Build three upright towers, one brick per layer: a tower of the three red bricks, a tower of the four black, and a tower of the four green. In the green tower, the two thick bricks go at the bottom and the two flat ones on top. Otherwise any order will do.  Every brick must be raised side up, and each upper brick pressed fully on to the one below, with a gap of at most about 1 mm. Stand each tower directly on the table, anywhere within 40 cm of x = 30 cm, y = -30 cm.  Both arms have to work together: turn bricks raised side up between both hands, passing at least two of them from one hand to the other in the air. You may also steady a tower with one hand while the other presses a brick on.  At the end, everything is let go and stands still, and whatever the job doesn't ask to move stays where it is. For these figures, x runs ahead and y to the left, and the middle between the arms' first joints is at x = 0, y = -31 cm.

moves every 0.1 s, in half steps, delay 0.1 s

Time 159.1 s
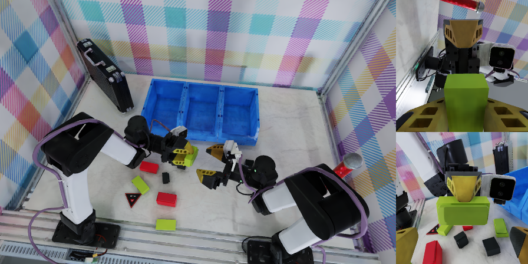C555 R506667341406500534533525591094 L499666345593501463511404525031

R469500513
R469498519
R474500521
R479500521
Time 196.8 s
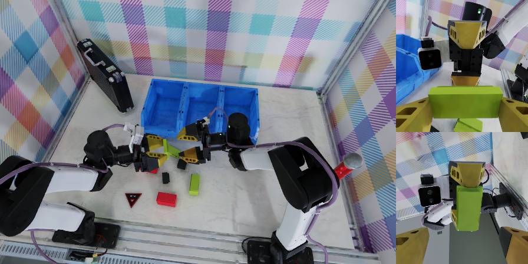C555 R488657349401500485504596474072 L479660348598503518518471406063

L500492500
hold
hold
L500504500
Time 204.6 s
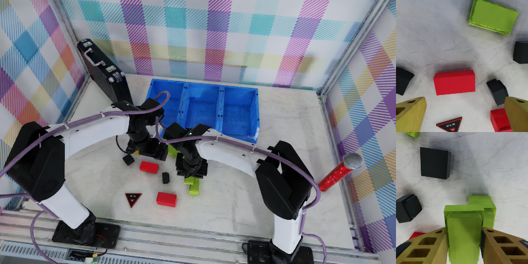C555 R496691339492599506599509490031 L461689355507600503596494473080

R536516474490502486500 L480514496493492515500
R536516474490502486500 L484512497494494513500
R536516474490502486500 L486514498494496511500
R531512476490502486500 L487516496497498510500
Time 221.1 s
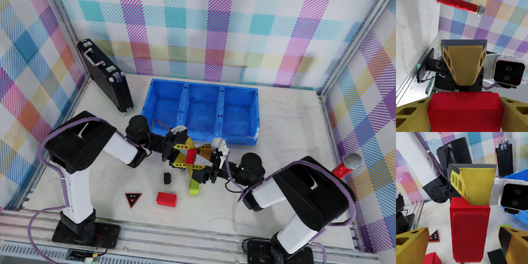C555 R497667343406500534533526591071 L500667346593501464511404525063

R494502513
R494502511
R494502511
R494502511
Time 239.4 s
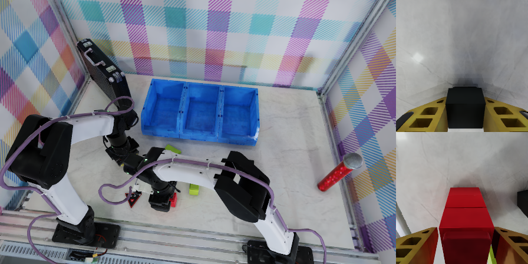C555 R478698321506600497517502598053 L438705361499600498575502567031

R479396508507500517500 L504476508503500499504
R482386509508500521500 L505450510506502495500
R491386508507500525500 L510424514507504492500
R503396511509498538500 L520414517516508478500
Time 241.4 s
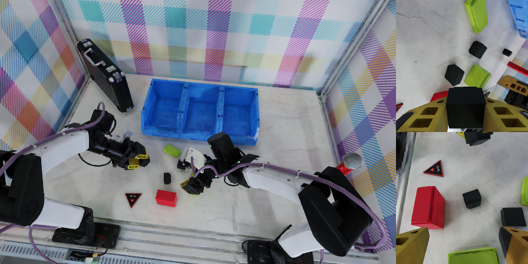C555 R493684336420560508519512597071 L459684350575566501561430536031

R488382536540486586500 L556416509543524430500
R490392532539486582500 L556414507544526428500
R491394529540486580500 L558414504541526429500
R479392521541486570500 L556416501540526429500
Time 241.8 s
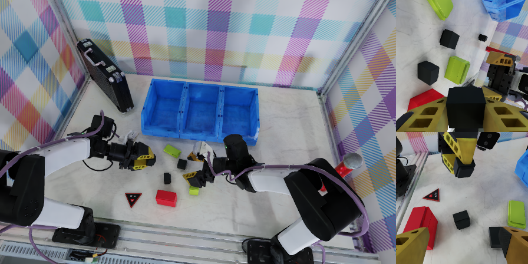C555 R494681342406532512517514598071 L466679349590544501543413525031

R469388513543488558500 L555420499536528432500
R472392504540490546500 L542426501534524446500
R477398499537492535500 L535422503536522453500
R479408493536490526500 L532424500537520457500
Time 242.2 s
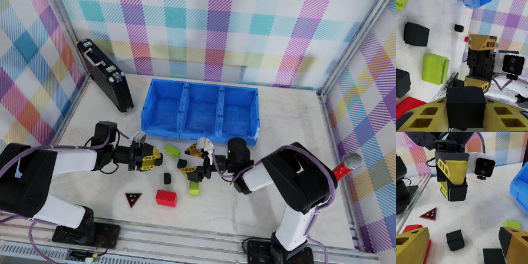C555 R491678346402513513515513598071 L472676348597522498522404519031

R478422491531490520500 L527430496535520463500
R479430493528492517500 L523436493534518467500
R481434494526492517500 L520438490534516471500
R483434495527494515500 L519440487533514477500
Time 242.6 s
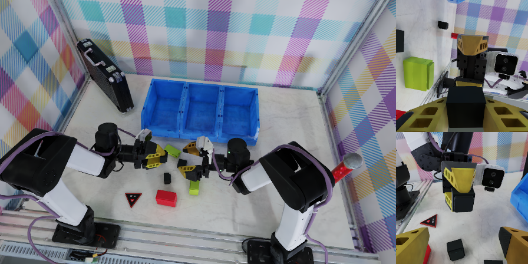C555 R489675346401510512513511599071 L476674349599510495510402516031

R487436496527494515500 L517442486533514481500
R486434498527494515500 L512450487530512484500
R488434498527494515500 L507462490525510487500
R488436498527496515500 L502468492522508490500
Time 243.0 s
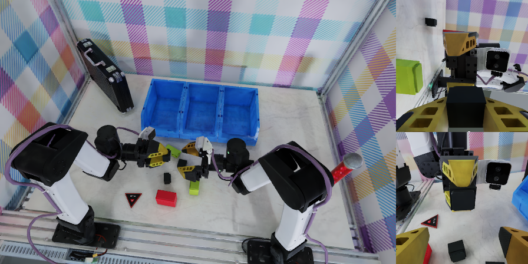C555 R489675346401509512513511599071 L479670348600504493505401511031

R491442495525496514500 L501470492524506491500
R495450494522496511500 L501470492523506493500
R499460497516498509500 L501472492523506493500
R501470498513498506500 L500474494521506494500
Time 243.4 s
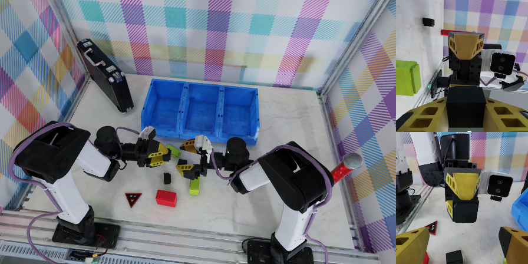C555 R487670346401504511511504599071 L479670348600503492504401510031

R501484498507500504500 L500476494519506493500
L501480498516504495500
L500484500512502495500
R500506500 L501490503507500498500
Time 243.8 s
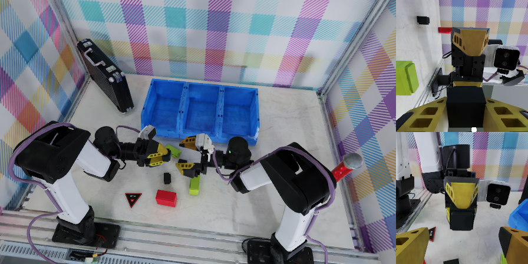C555 R487667346401501510510499599071 L479668347599501489502400503031

R500506500 L501494504
R500506500 L501498504
R500506500
R501506498
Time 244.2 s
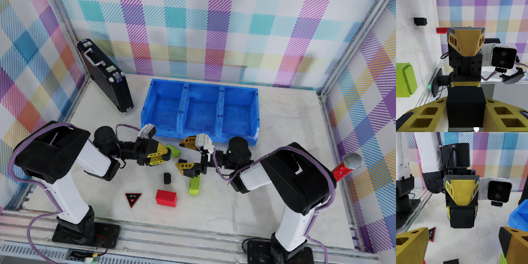C555 R487667346401501510510499599071 L479667347599501489501400500031

R501506498
R501506498
R500506500
R500506500
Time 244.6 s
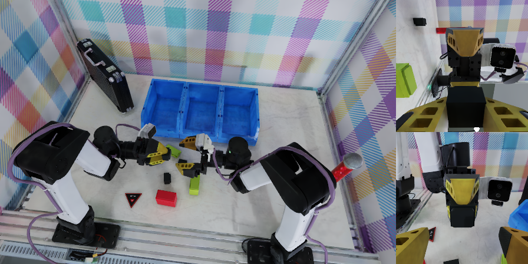C555 R487667346401501510510499599071 L479666347599501489501400500031

R502506501
R502506501
R502506501
R502506501
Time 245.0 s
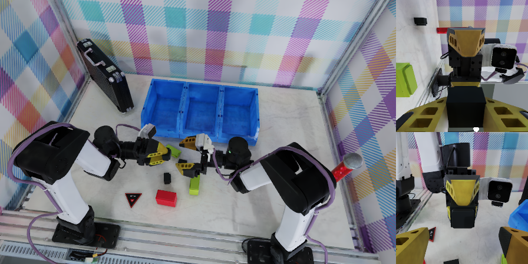C555 R487667346401501510510499599071 L479667347599501489501400501031

R500506500
R500506500
R494506500
R487506500
R474506502
R467506506
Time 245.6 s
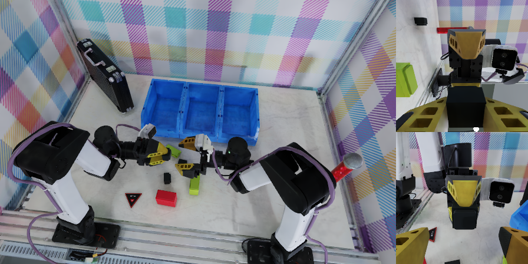C555 R486667345400501509509499600071 L479667347599501489501400501031

R466506514
R468508521
R471508524496506499500
R474508523496506499500
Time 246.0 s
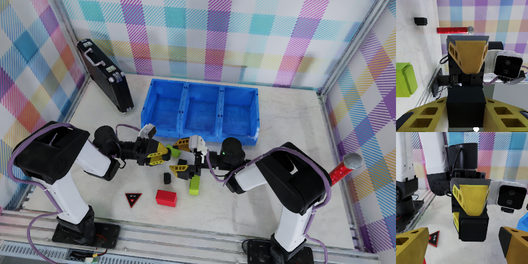C555 R482667344400500507507499600071 L479667347599501489501400501031

R474508521498506499500
R479508521496506499500
R479508519496506499500
R479506521496506499500
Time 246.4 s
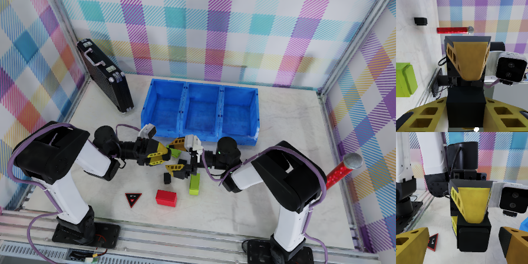C555 R479667344400500507507499600071 L479667347599501489501400501031

R483508520496506499500
R488510519496506499500
R492510518496506499500
R493508517496506499500
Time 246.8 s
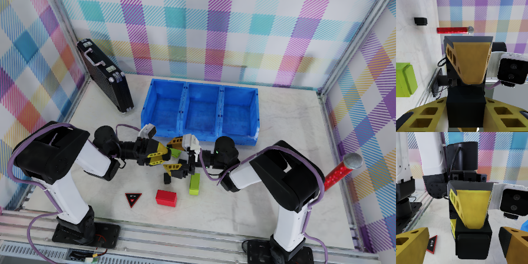C555 R478667344400500507507499600071 L479667347599501489501400501031

R493506517498506499500
R493506517498506499500
R494506513
R496504507
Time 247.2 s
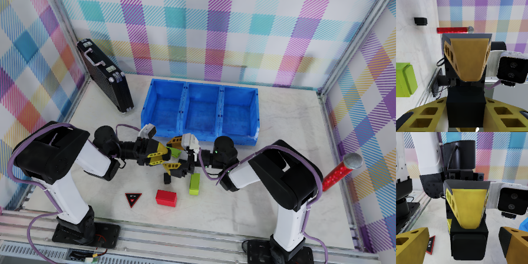C555 R477667346400500509509499600071 L479667347599501489501400501031

R499502504
hold
hold
hold
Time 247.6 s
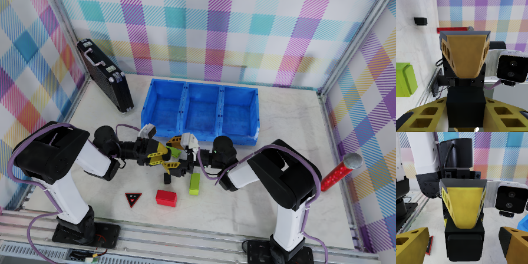C555 R477668347400501510510500600071 L479667347599501489501400501031

hold
R498500499500500500468
R498500499500500500468
R498500499500500500467
R498500499500500500483
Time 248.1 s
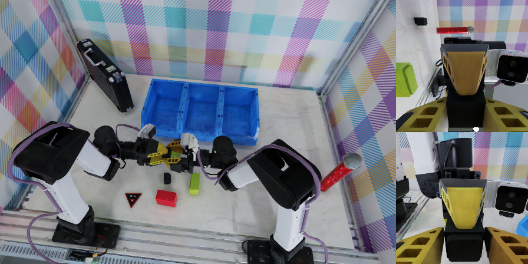C555 R476668347400501510510500600037 L479667347599501489501400501031

R498500499500500500491
R498500499500500500494
R498500499500500500494
R498500499500500500494
R498500499500500500504 L498500499500500500526
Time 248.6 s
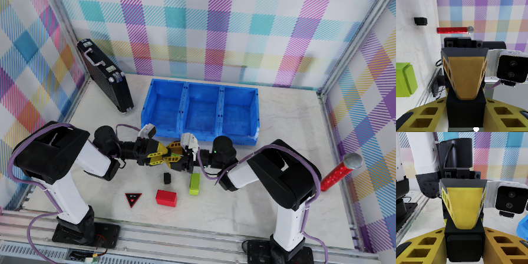C555 R476668347401501510510500600031 L479667347599501489501400501031

L496500501500500500526
R509500499 L487500500500500500516
R520500498 L480500502
R536504493499500489500 L467502504501500504500
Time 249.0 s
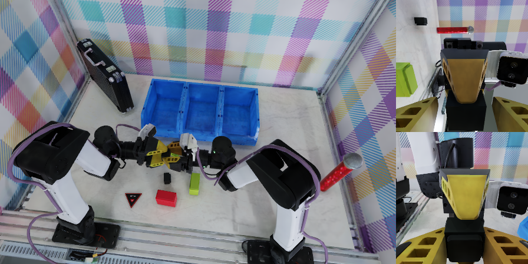C555 R476668346400501510510500600031 L479667347599501489501400501056

R552508483498500480500 L456504507501500511500
R564514470496500465500 L467514506503502524500
R565512460499498456500 L484528503499506537500
R563528449498494447500 L502554501492506552500
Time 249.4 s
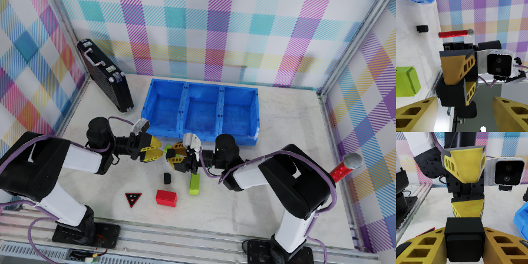C555 R481668345401510512512501599031 L475663350599505491504400492056

R564552445492494441500 L506570494488506565500
R563568447488496438500 L512566487493504575500
R564564451489500436500 L514562481498506585500
R561550452495500437500 L517562472501510590500
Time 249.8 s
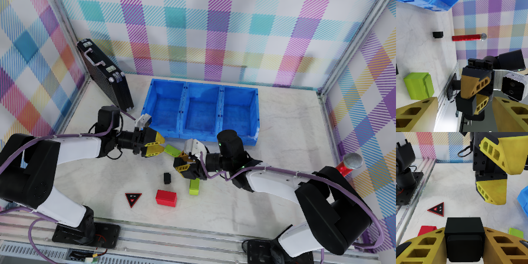C555 R488671338407535510511501599031 L477667355598519493519402492056

R562542450496498440500 L511566466500510592500
R557540445496496440500 L501570469497508587500
R559542445494496439500 L491574474493502580500
R559540445494496439500 L490570484493500575500
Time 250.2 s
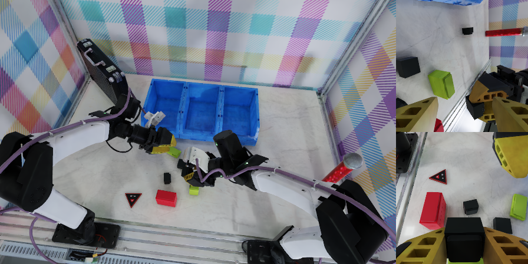C555 R495677333422561509512500599031 L482670354583554491553417483056

R561534448495496442500 L495566494494500572500
R562532450497498444500 L496566499495498570500
R562530450497498444500 L496564499497498570500
R561532454497498444500 L494562498497496570500
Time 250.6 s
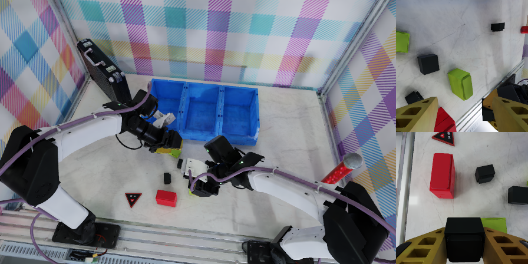C555 R501683326443582506511501599031 L485675355563577493574437478056

R558532456497500444500 L494558500498494571500
R559538460495500442500 L489560501498494571500
R558548462492504441500 L485558500498492571500
R556554468492506441500 L481560500498492571500
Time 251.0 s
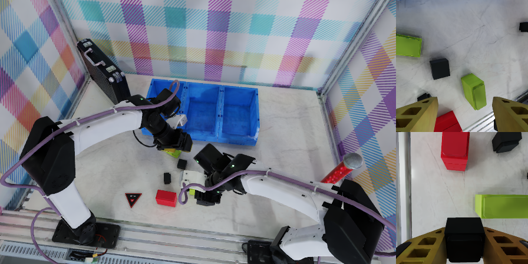C555 R506688320466594504508498600031 L490679357540592497588461473056

R551552472492506445500 L477558499498492571500
R542534480494506458500 L470550495496492558500
R536528486495506471500 L465550491497492549500
R528522490496506480500 L462550488495492542500
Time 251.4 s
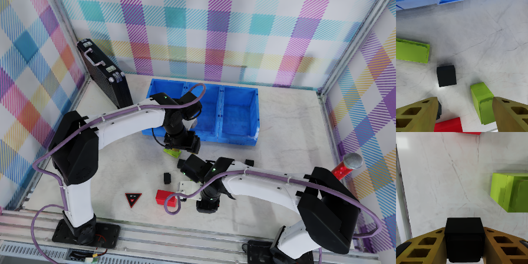C555 R510695317489599502508498600031 L493683358518598500594482472056

R524524491497504484500 L470550490495492536500
R520524490496502486500 L475548492494494532500
R518518489497502491500 L476542490493494527500
R516516490496502492500 L476538490495494523500
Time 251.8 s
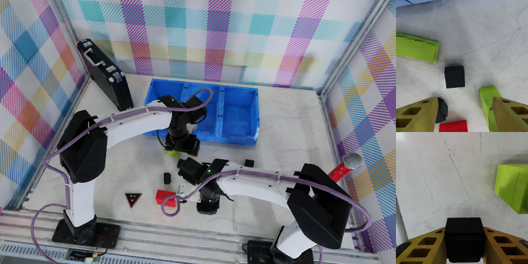C555 R512699316496600502509498600031 L492687358509600502596492473056

R513516492495502494500 L476540488493496521500
R513518492495502496500 L476544488492496518500
R513518492 L477550486492496518500
R513514492 L477548486492496518500
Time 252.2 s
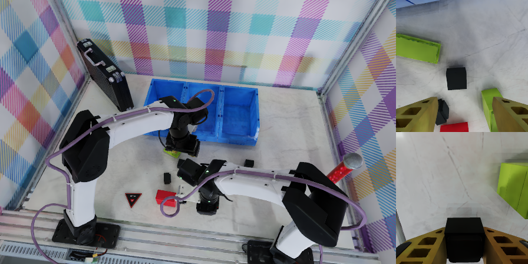C555 R511700317497600502509498600031 L491687358507600502596494473056

R516514488 L477546486492496518500
R519514487495502496500 L477546486492496518500
R521514486495502494500 L477544486492496518500
R521514486495502494500 L479544487493496517500
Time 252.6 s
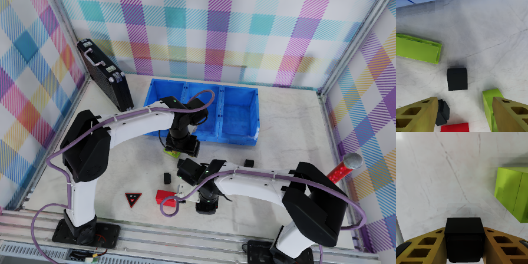C555 R511700317496600503509497600031 L491688358506600502596495473056

R523514486494500494500 L479542487493496517500
R519510487495500494500 L481538488493496515500
R513506492 L486522491495498509500
R508502494 L491506495
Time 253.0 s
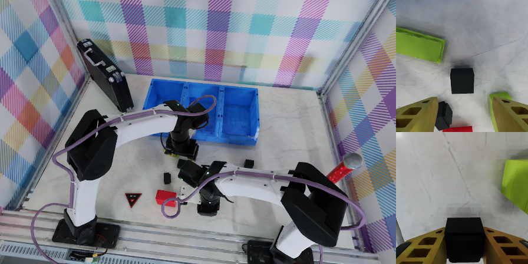C555 R513702316498600502509498600031 L489693357500600500597500475056

R506500495 L494498498
L496498499
L497498497
L497498497
L496498499
L496498499
L496498499
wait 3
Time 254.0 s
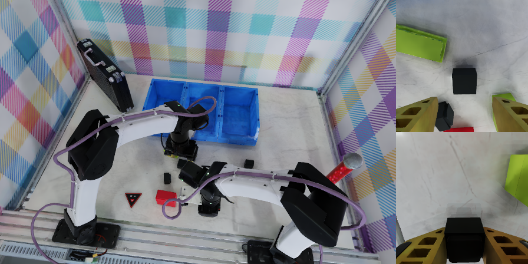C555 R513702315499600501509499600031 L489694357499600499597501475056

hold
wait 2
R501504498498500499500 L503506499
R503510497497500497500 L503514499
R505516497495500494500 L503530499
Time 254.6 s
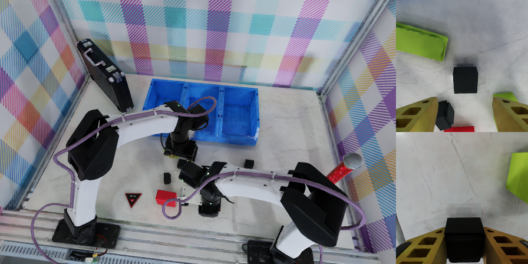C555 R514702315499600501509499600031 L488694356498600499597501475056

R506520495494500494500 L506538502503498499500
R508522494494500492500 L512542508504498495500
R506520495494500494500 L517532512506498494500
R506516495495500494500 L519532512506498494500
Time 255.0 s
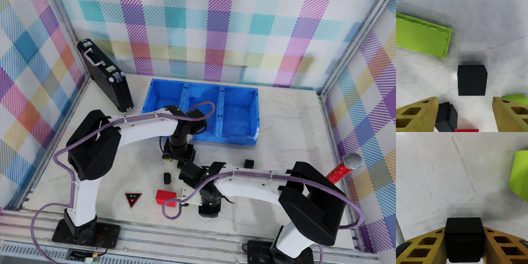C555 R514703315500600500509500600031 L486697355496600497597503475056

R505514497495500494500 L519530512506498495500
R503514497495500494500 L517532512506498495500
R503514497495500496500 L515532511504498495500
R503510497 L516530509504498495500
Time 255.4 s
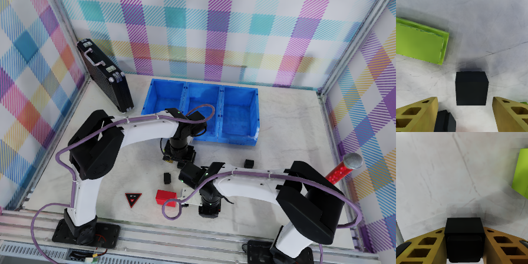C555 R514704315502600499509500600031 L487701355497600498597502475056

R500504500 L517528512506500495500
L517528512506500495500
L516522509504500495500
L514518509
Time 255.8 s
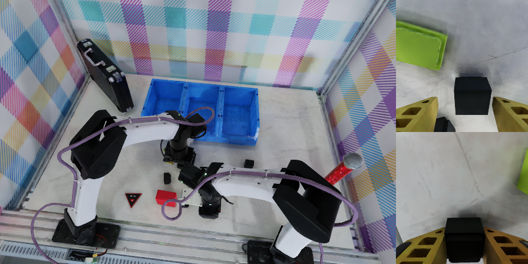C555 R515704314503600499509501600031 L487703355497600498597502475056

L514514509
L514514509
L514512509
L514512509
